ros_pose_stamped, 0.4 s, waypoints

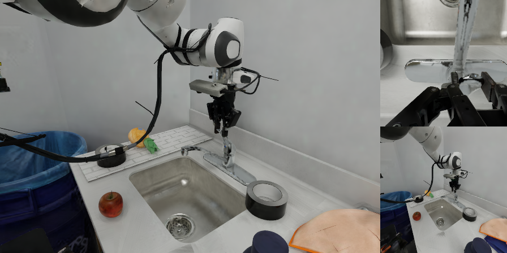R 723 73 163, -3 1 -100, 15 99 1, 35. Camera 165 -341 455, 65 66 -37, 71 -70 -1
pose: {position: {x: 0.7227, y: 0.0728, z: 0.1627}, orientation: {x: -0.076, y: -0.997, z: -0.006, w: 0.018}}
gripper: {position: 0.0347}

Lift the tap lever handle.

pose: {position: {x: 0.7259, y: 0.0740, z: 0.1666}, orientation: {x: -0.080, y: -0.996, z: -0.004, w: 0.044}}
gripper: {position: 0.0008}
